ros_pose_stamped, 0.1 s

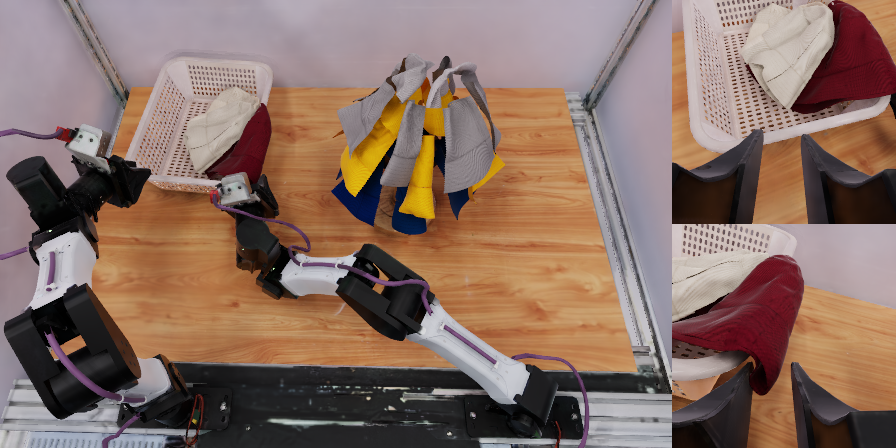R 430 194 102, 98 12 13, 9 -96 25, 28. L 385 393 203, 91 -36 -21, -37 -93 1, 29. Camera -161 -6 962, 50 3 -87, 3 -100 -2
right_pose: {position: {x: 0.4303, y: 0.1941, z: 0.1021}, orientation: {x: 0.649, y: 0.125, z: 0.748, w: 0.050}}
right_gripper: {position: 0.0281}
left_pose: {position: {x: 0.3853, y: 0.3934, z: 0.2030}, orientation: {x: 0.766, y: -0.142, z: 0.614, w: 0.122}}
left_gripper: {position: 0.0289}

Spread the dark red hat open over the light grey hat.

right_gripper: {position: 0.0261}
left_pose: {position: {x: 0.3853, y: 0.3935, z: 0.2030}, orientation: {x: 0.766, y: -0.142, z: 0.615, w: 0.122}}
left_gripper: {position: 0.0298}
